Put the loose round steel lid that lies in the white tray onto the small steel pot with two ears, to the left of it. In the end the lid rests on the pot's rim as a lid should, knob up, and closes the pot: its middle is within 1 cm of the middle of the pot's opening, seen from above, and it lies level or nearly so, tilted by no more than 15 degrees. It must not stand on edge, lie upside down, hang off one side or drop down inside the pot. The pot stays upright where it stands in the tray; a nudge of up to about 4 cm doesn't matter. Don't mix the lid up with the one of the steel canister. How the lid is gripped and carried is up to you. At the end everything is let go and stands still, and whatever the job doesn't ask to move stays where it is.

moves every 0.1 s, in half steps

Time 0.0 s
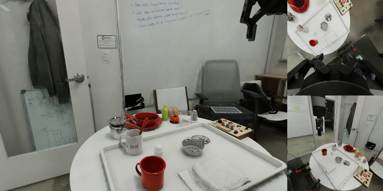C515 R581497354499600499598501480085

R500510516500496500460
R500520531500492500460
R501542562500482500460
R499556579500476500466
R502576601500466500482
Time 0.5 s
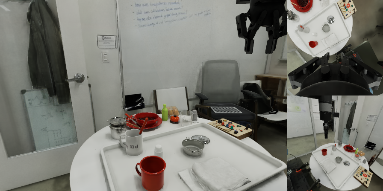C515 R581503366499600500600501492038

R501586608498462499491
R502594612498454499500
R502596610498450499500
R503598605500446500500
R503600605500444500500
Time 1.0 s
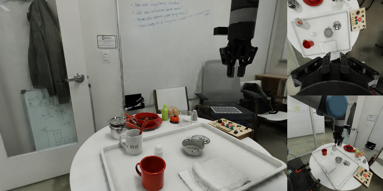C515 R581524391499600499596501529033

R502602601500442500500
R502604601500440500500
R502610595500440500500
R503614591500440500500
R503618584499444498500
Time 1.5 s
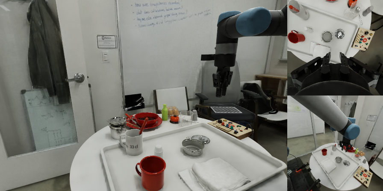C515 R582548413499600500573501569033

R502620581499448498500
R502626574499454498500
R501628568500456500500
R502628558500464500500
R501624549500470500500
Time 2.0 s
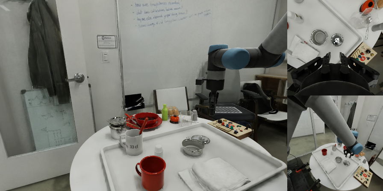C515 R582575429500600501545499589033

R502608535498482501500
R501592527498488501500
R502566516
R501550510
R501526504
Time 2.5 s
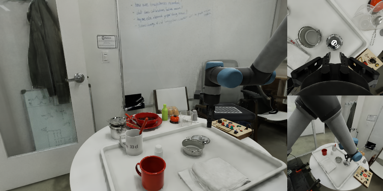C515 R582591434500600500539500592033

R502512499
R501504498
R501504496
R501504496
R501504496
R501502498
R499502498
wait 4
R484510502
R471518506
R458540512
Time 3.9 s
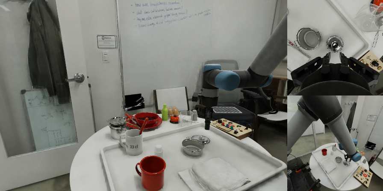C515 R579594435500600500539500592033

R458554514
R468562511
R479556508
R491540505
R495530504
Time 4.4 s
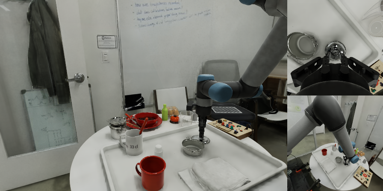C515 R574606436500600499539501592033

R497514503
R497506505
R497498505
R499498504
hold
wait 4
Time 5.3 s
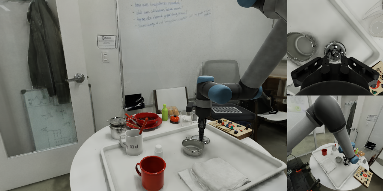C515 R574607437500600500539500592033

R498500501500500500466
R498500501500500500466
R500500500500500500468
R500500500500500500484
R499500498500500500485
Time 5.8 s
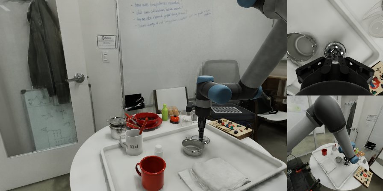C515 R574607437500600500539500592015

R499500498500500500485
R501486498500500500485
R501472498
R499444496
R496428495
R479422471
R465432450
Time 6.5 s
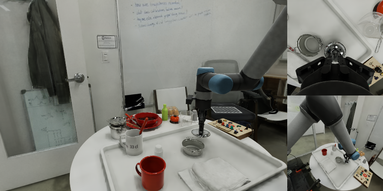C515 R572596434500600500539500592015

R455456436
R458474441
R466490453
R476492465
R487494485
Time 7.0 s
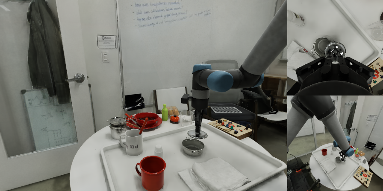C515 R564592423500600499539501592015

R496494493
R500494500
R500494500
R500494500
R500494500
R500496500
hold
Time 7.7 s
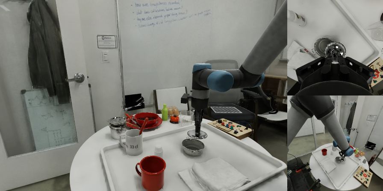C515 R564592423500600500539500592015

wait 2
R490498486
R480500474
R469502457
R463506450
R466516453
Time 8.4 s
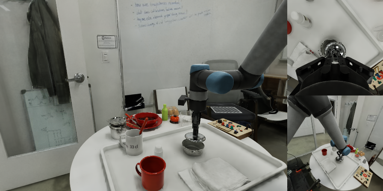C515 R558592415500600500539500592015

R473526464
R486534481
R495536489
R501532496
R501526496
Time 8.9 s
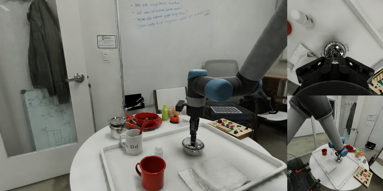C515 R556597412500600501539500592015

R501518496
R501512498
R501508498
R501508498
R501508498
R501508498
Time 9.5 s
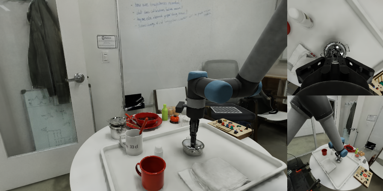C515 R556599412500600500539500592015

R501506498
hold
hold
R500502500500500500540
R500502500500500500540
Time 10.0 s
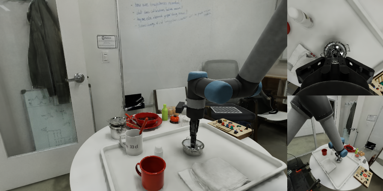C515 R556599412500600500539500592020

R500502500500500500540
R500502500500500500534
R502482499500500500521
R502462499500500500508
R508426498
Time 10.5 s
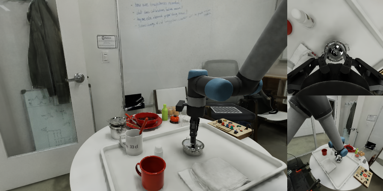C515 R556596411500600500539500592060

R513404496
R524386491
R532386487
R532410487
R526434490
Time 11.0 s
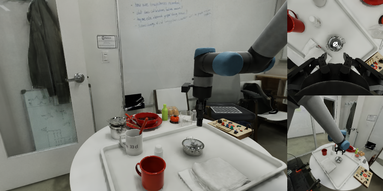C515 R561575409500600500539500592060

R515468496
R508482498
R502494499
R500496500
hold
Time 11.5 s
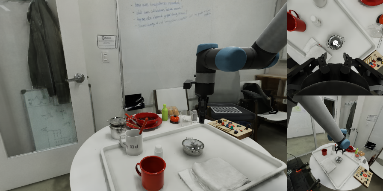C515 R563572409500600500539500592060

hold
hold
hold
hold
hold
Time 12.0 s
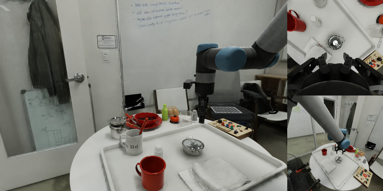C515 R563572409500600500539500592060

hold
hold
hold
hold
hold
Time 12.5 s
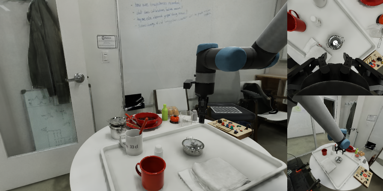C515 R563572409500600500539500592060

done
